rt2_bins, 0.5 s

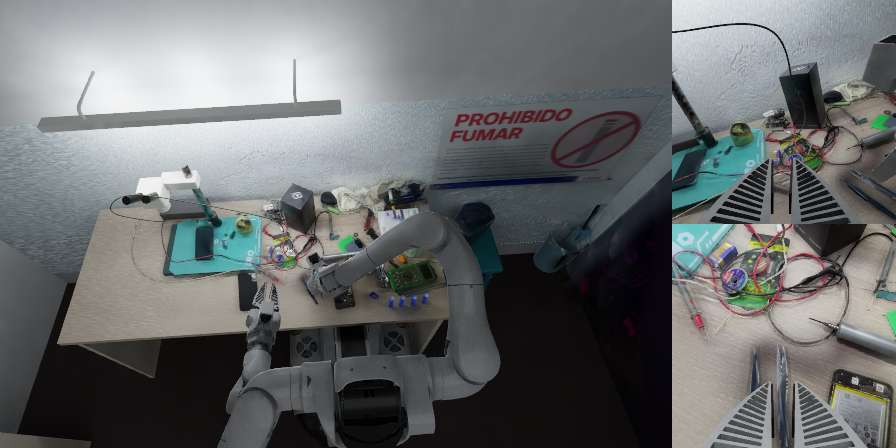R 439 122 49, 39 20 -90, 45 -89 0, 20. L 370 271 184, 93 -2 -37, -13 -95 -28, 18. Camera -146 49 1367, 53 -1 -85, -6 -100 -2

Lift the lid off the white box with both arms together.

0 133 122 134 131 128 125 209 134 125 128 130 132 121 217
